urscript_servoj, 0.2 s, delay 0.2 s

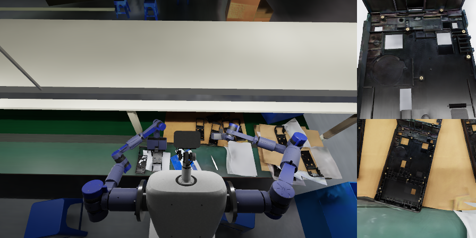R joints 21 54 6 -103 42 75 72, 520 -287 145, 47 0 -88, -1 -100 0, 81. L joints -9 89 -27 -56 -72 112 129, 384 205 65, -57 2 -82, 1 100 1, 75. Camera -94 32 1398, 52 0 -85, 1 -100 0
servoj([0.3599, 0.9403, 0.0984, -1.7915, 0.7291, 1.3051, 1.2480]) # right
rq_move(3) # right
servoj([-0.1565, 1.5539, -0.4678, -0.9845, -1.2532, 1.9486, 2.2445]) # left
rq_move(23) # left

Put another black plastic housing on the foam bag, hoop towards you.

rq_move(0) # right
servoj([-0.1597, 1.5549, -0.4422, -0.9548, -1.2487, 2.0185, 2.4099]) # left
rq_move(149) # left
